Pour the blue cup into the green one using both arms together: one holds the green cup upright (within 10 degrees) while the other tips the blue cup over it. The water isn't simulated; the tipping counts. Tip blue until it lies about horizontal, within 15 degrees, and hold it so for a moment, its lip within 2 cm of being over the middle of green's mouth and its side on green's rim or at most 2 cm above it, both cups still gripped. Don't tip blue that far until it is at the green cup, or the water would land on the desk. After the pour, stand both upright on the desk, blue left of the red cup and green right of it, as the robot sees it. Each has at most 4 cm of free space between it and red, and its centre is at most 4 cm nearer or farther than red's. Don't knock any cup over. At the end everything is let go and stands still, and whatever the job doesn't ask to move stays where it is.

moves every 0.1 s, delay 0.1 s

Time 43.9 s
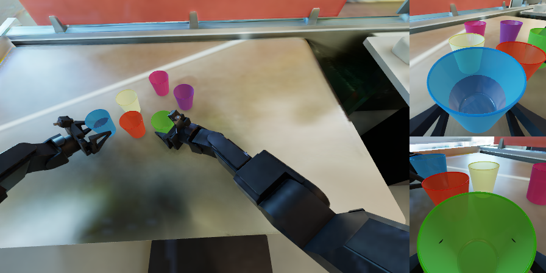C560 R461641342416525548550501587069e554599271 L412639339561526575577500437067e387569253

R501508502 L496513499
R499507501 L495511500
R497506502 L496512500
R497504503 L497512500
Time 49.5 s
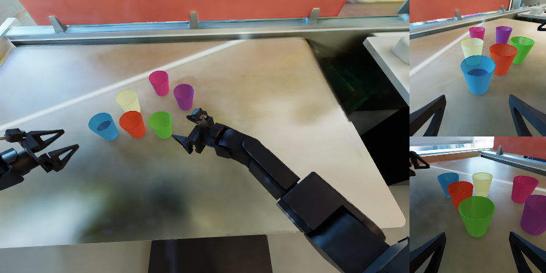C560 R481625332416526548549500587081e577604256 L396626321560527575578500437081e374554237

hold
hold
hold
hold
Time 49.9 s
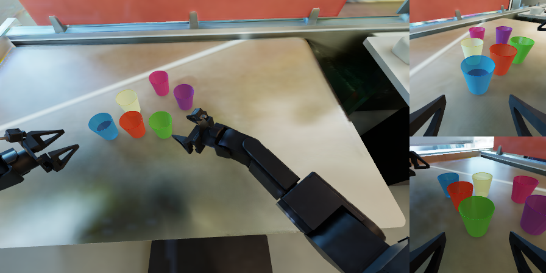C560 R481625332416526548549500587081e577604256 L396626321560527575578500437081e374554237

hold
hold
hold
hold
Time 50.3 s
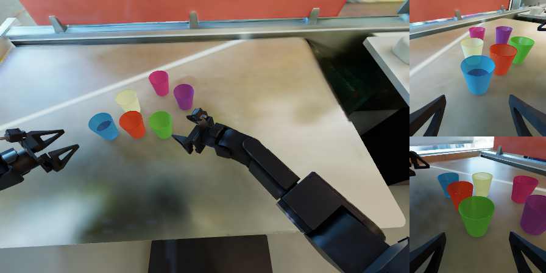C560 R481625332416526548549500587081e577604256 L396626321560527575578500437081e374554237

done
